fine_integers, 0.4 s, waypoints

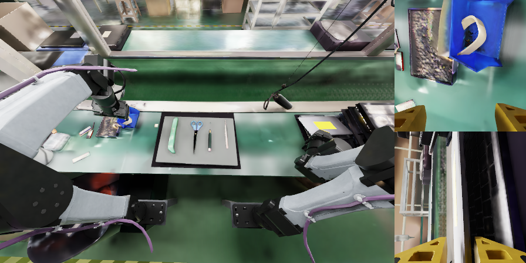R 322 -552 46, 73 -64 -25, -31 2 -95, 15. L 351 350 154, 19 40 -89, 9 -91 -39, 50. Camera 68 -3 561, 45 3 -89, 2 -100 -2
32184,-55239,4590,-11059,19218,-16180,1546,35130,34979,15372,-27124,-671,-2918,4974

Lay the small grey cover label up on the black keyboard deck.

32694,-54725,4864,-13492,20486,-15498,3726,35137,34988,15393,-27121,-672,-2910,4968
